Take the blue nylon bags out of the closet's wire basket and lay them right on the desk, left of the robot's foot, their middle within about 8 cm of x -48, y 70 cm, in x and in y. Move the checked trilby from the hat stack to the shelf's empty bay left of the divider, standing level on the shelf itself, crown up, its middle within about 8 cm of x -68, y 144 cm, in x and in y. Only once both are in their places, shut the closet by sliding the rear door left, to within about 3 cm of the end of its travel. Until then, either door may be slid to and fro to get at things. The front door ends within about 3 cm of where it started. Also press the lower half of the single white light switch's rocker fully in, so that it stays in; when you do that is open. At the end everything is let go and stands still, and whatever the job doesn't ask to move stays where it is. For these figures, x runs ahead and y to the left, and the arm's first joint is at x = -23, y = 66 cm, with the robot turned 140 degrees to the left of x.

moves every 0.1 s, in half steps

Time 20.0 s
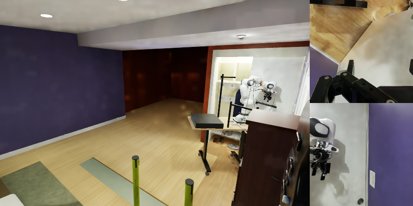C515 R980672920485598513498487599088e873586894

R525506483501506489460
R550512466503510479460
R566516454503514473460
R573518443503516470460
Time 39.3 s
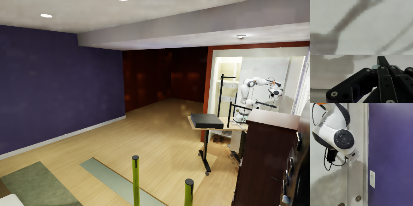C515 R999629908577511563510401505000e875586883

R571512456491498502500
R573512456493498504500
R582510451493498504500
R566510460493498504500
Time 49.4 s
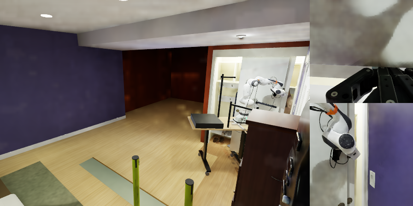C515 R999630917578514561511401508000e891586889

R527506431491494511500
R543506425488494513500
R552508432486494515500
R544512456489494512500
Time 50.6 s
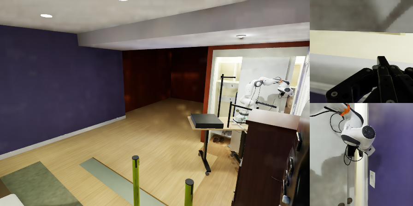C515 R999631899575527561521404517000e906589890

R512506487494494505500
R509506486494494505500
R505506490494494505500
R500506494494494505500
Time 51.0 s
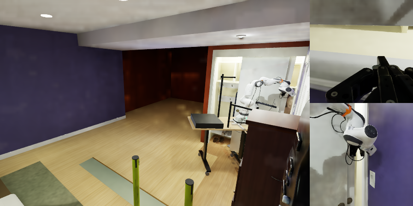C515 R999631898574529561522404518000e909589890

R497506497496494504500
R496506498496494504500
R493506498496494504500
R492506497496496504500
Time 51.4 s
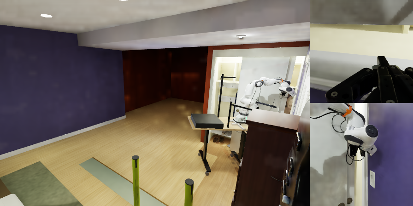C515 R999631898573530562523405519000e910590890

R493504498
R496502501
R497502503
R498500504
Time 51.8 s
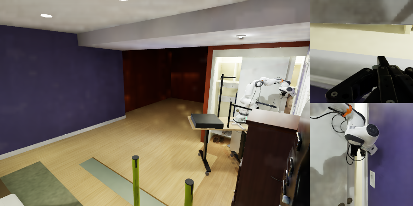C515 R999631897572531562524405521000e910590890

hold
hold
hold
hold
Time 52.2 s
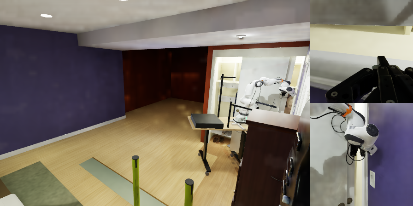C515 R999631898572531562524405521000e910590890

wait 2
R512500519500498500500
R523500538499498501500
R534500556497496503500
R542502562496496504500
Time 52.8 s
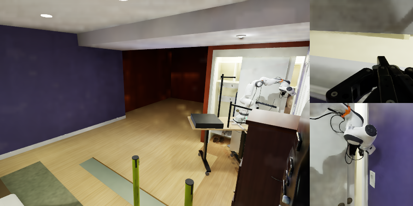C515 R999631903570532564524405521000e911590891

R530504551496498504500
R513506539497498503500
R497506527
R485504519497498500500
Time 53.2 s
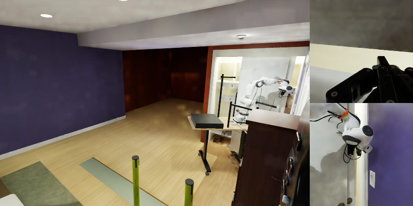C515 R999631910568534565525406523000e913591892

R481502514
R476502516
R469500517
R462502520499498501500
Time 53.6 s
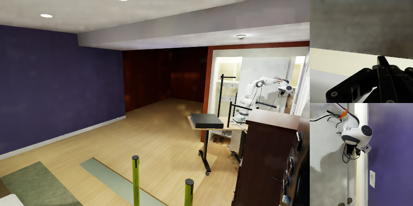C515 R999631912567534566524406524000e912591893

R456504523
R452504524499496501500
R450504523499494501500
R447504525499494501500
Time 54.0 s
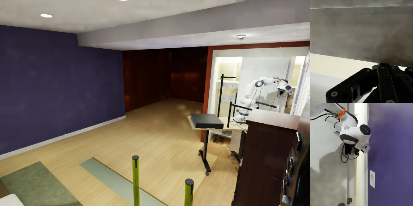C515 R999631914566535566524406525000e910590892

R444504534500492503500
R438504542500490503500
R434504546498488504500
R432504547498486504500
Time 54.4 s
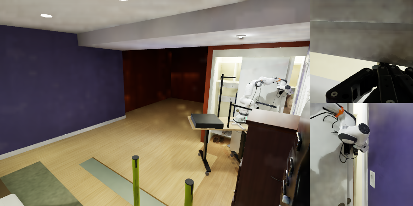C515 R999631916564537567525407528000e907589892

R431504548500486503500
R431504548500486503500
R431502548500486503500
R431502548500486503500
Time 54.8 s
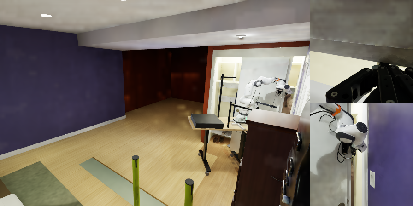C515 R999631919561539569524408530000e904588892

R431502548501486504500
R431502548501486504500
R431502548501486504500
R431502548500486503500
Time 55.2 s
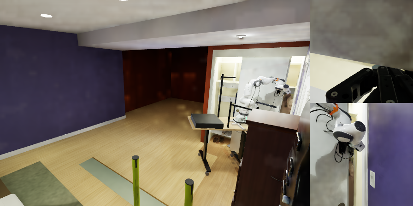C515 R999631923558540571525408532000e901587891

R428502551500484503500
R425502551500484503500
R420502555500482503500
R416502559501482504500
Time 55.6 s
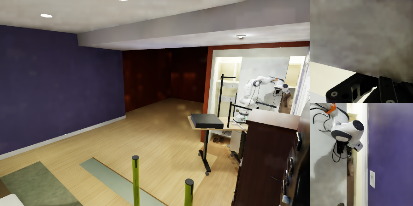C515 R999631926556542572524409534000e899587891

R407502567501482504500
R395502574501480504500
R384502584501478504500
R376502589500478506500
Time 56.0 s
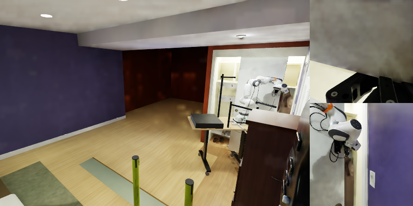C515 R999631930553543573523410536000e895586890

R367502597500476506500
R383502585501480504500
R379500586501480504500
R374500590501480504500
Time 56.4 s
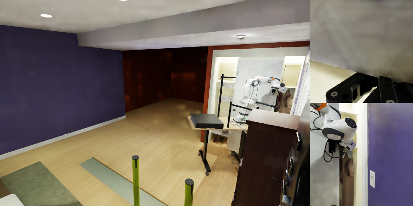C515 R999631937548545576523411539000e889585889

R371500593500480503500
R364500597500478503500
R383500582500482503500
R379500586500480503500
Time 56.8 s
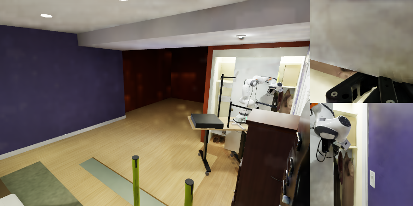C515 R999632944543546578521411541000e883585888

R398500572500484503500
R392500574500484503500
R386500580499482501500
R401500566499484501500
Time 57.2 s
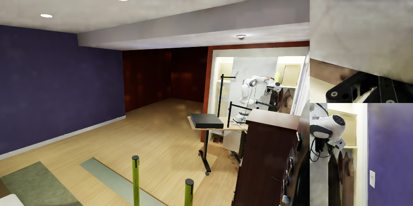C515 R999632950540547579521412542000e878585888

R394500573499484501500
R383500579499482501500
R374500587499480501500
R363500595497478503500
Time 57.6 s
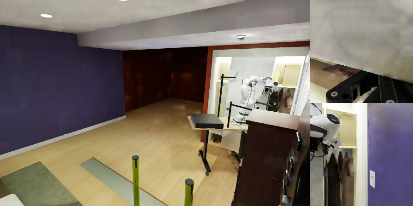C515 R999632957536548580519412545000e873586887

R379500583500480503500
R397500570500484503500
R391500573500484503500
R386500577499484501500
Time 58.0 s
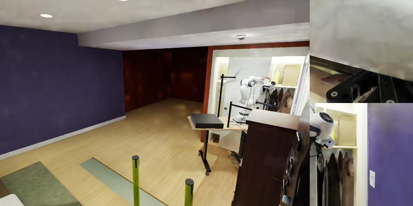C515 R999632964532549581518413546000e868587886

R404500564499486501500
R395500569500488500500
R386500577500490500500
R400500565500492500500
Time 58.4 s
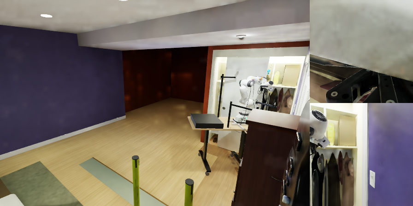C515 R997631969530551581517414548000e864588885

R391500573503492500500
R385500578503492500500
R395500569504492502500
R395500569504492502500
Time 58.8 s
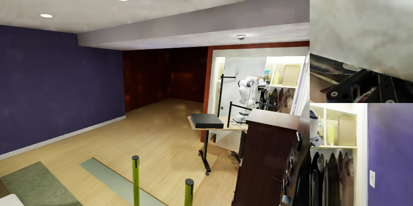C515 R989631975530552580517414549000e859589884

R398500566504490502500
R404500564506492500500
R412500557506494500500
R419500550506494500500
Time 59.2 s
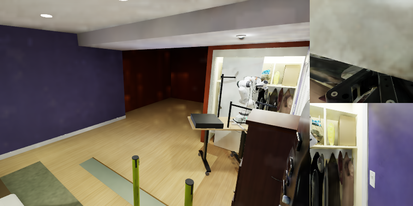C515 R983631980529552581516414549000e855590883

R428500545506494500500
R438500536506494500500
R444500531506496500500
R447500528
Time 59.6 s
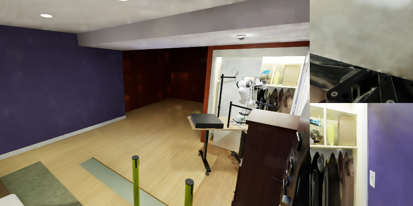C515 R978631984528551581516414549000e853591882

R449502527
R447502528
R450502528
R452502527504496499500
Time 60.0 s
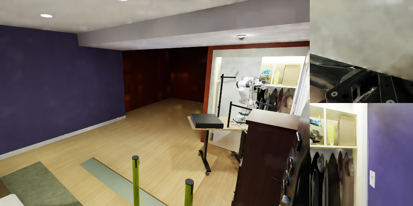C515 R977631984529551581516414549000e853591882

R453502526503494500500
R453502526504494502500
R455502524504494502500
R455502524504494502500
R455502524503494500500
R455502524503494500500
R455502524503494500500
R452502527503494500500
R447502528503494500500
R447502528503494500500
R447502528503494500500
R450502528504494499500
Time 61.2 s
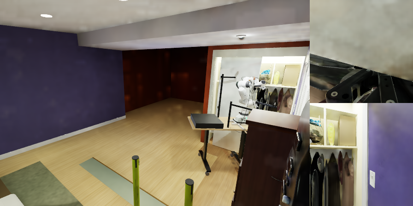C515 R977631985529551581516414549000e852592882

R452502527504494499500
R453502526506494500500
R453502526504494502500
R455502524503494500500
R455502524503494500500
R485476498507492499500
R514450471511492498500
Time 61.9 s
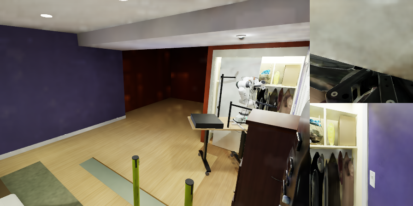C515 R976630985528550582517414548000e852592881

R544424447514490495500
R574410426515490492500
R589404429515488492540
R597402441517488493540
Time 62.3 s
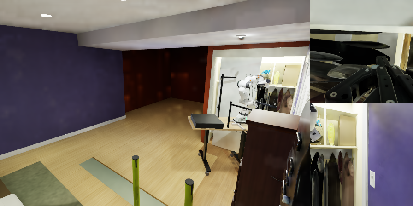C515 R985615974526542587514409539008e856591880

R595390469522484491540
R590382493526480490531
R583368512532478491522
R581358525536478489513
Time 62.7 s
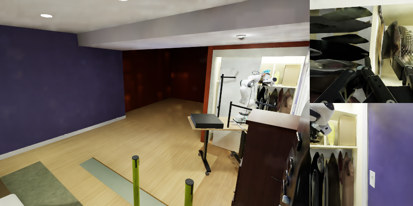C515 R996598969520529594509404528043e866588881

R579354529538476488500
R579352529539476487500
R578350527539476487500
R579348526539478487500
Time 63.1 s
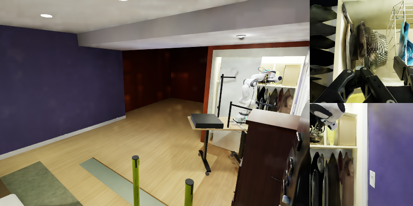C515 R999576971511510599505401510044e880585885

R561392523528484489500
R543436521518490490500
R524468518509494492500
R512478513507496493500
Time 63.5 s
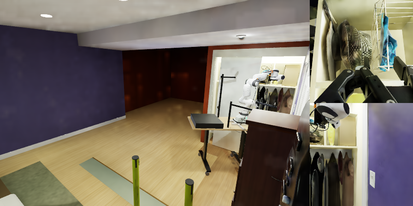C515 R999568973507503600502400503044e890585889

R505480509507496493500
R504482504509498495500
R503488503506498495500
R504496502
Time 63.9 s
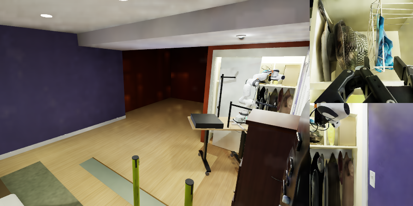C515 R999565973506500600500400500044e891586889

hold
hold
hold
hold
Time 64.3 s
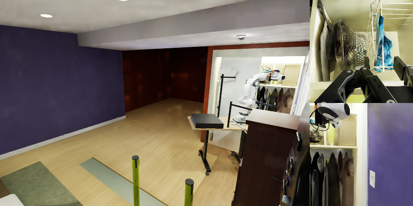C515 R999565974505500600499400500044e892586890

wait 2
R490490522501500501505
R482482540501500501505
R478476554
R483480544
